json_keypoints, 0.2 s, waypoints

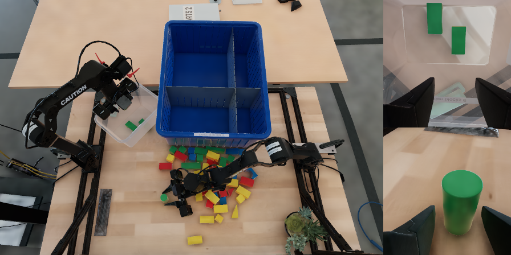R -145 131 18, -23 86 -45, 97 26 0, 42. L 202 313 175, 4 -3 -100, -77 63 -5, 39. Camera -304 22 1037, 42 0 -91, -2 -100 -1
{"right": {"points": [-117.8, 27.5, 72.3, -175.5, 123.0, 18.3, -115.4, 139.0, 18.2]}, "left": {"points": [197.5, 316.3, 295.2, 179.2, 331.4, 173.9, 224.8, 294.2, 176.7]}}

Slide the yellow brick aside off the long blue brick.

{"right": {"points": [-117.7, 27.3, 83.4, -175.9, 122.9, 29.8, -114.9, 139.1, 29.6]}, "left": {"points": [197.1, 316.5, 295.2, 179.2, 331.5, 173.9, 224.6, 294.5, 176.8]}}
